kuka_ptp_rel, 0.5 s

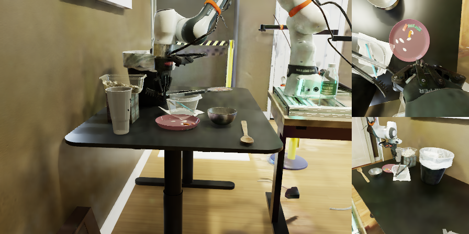R joints 15 39 13 -101 -13 141 49, 595 308 118, 4 2 -100, 24 97 3, 11. Camera 328 1552 388, 16 -95 -27, -99 -17 0

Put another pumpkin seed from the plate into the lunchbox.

PTP_REL {A1 -2.94, A2 -5.78, A3 2.54, A4 3.78, A5 1.17, A6 -7.24, A7 -9.15}
GRIP(0.3)
